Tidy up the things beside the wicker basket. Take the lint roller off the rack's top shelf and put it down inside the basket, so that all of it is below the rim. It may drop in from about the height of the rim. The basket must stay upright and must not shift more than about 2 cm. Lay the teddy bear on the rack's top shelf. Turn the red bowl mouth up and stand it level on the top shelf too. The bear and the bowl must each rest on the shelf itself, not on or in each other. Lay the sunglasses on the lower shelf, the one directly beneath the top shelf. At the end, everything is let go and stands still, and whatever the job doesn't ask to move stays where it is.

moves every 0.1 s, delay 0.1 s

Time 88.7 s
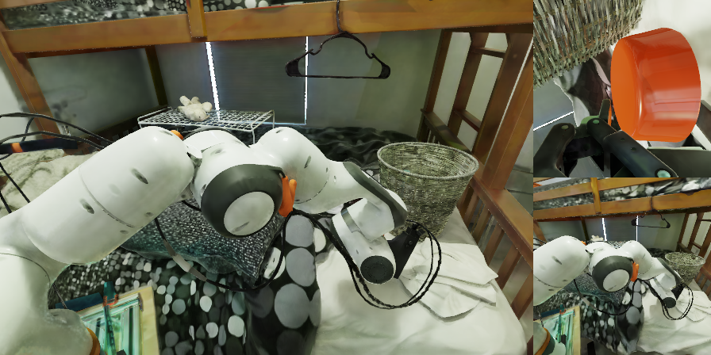C529 R577655425528542586459587472078e480549337

R507504503
R506500503501500499460
R504497502501500499460
R502496501500500500460
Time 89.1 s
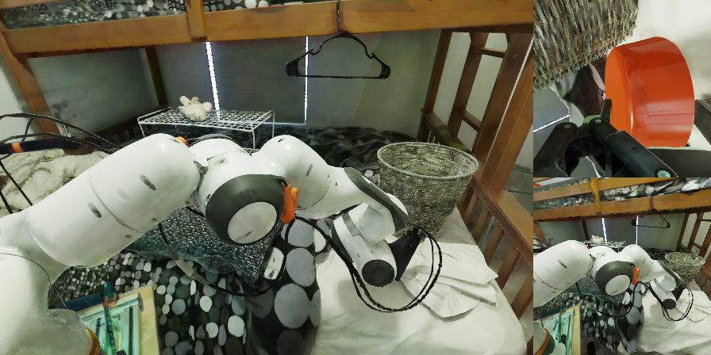C529 R578658425529541587459587472070e480552337

R500497500500500500460
R498498500500500500460
R497500499500500500460
R497500499500500500460
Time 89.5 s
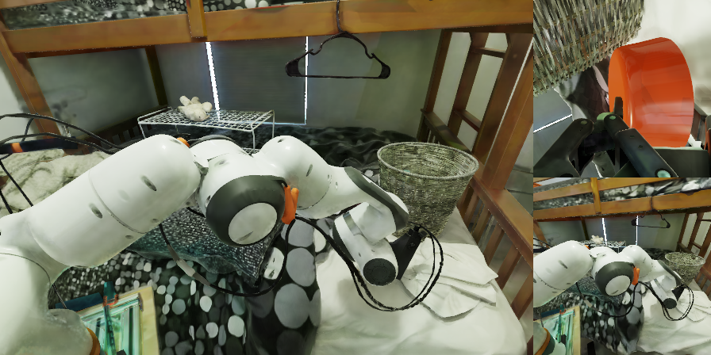C529 R579657426529541587460587472057e480553337

R497500499
R497500499
R497500499
R497500499
R497500499
R497500499
R497500499
R497500499
R497500499
R498500499
R498500499
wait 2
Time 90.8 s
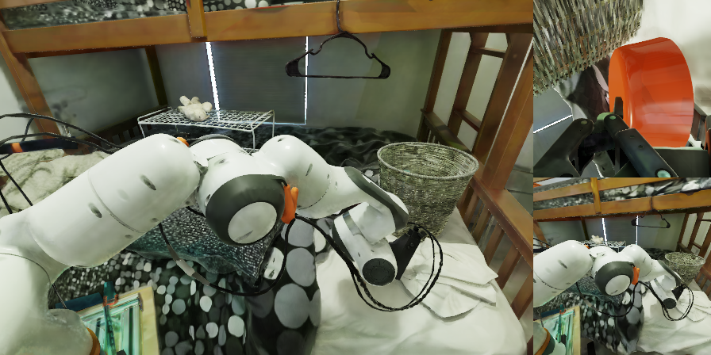C529 R579657426529541587459587473057e480552337

hold
hold
hold
hold
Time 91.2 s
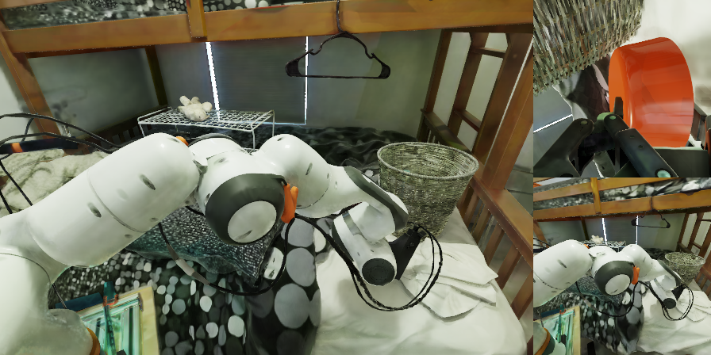C529 R579657426529541587459587472057e480552337

R499494496
R497488493
R494474487
R492461482500499499490
